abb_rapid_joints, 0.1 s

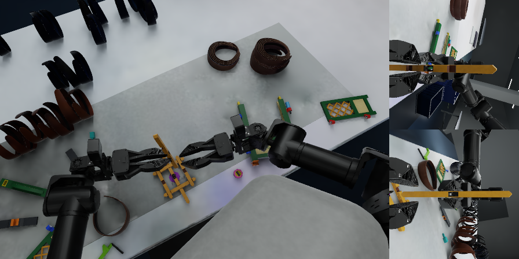R joints -6 -44 38 -93 -39 -6 47, 361 -35 120, 20 96 -17, 95 -24 -22, 26. L joints -27 28 -38 -69 32 -1 -83, 381 12 154, -26 -96 -9, -95 24 22, 12. Camera 165 21 872, 34 -17 -93, -44 -90 0
T_ROB_R: MoveAbsJ [-6.1,-43.5,38.4,-93.0,-39.0,-6.5,47.1], vmax, fine, tool0;
T_ROB_R: g_MoveTo 25.6;
T_ROB_L: MoveAbsJ [-27.4,28.5,-38.1,-68.7,32.3,-1.1,-83.3], vmax, fine, tool0;
T_ROB_L: g_MoveTo 12.0;

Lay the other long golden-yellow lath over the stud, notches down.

T_ROB_R: MoveAbsJ [-6.5,-42.5,38.7,-92.1,-38.7,-6.9,47.3], vmax, fine, tool0;
T_ROB_R: g_MoveTo 25.5;
T_ROB_L: g_MoveTo 0.0;
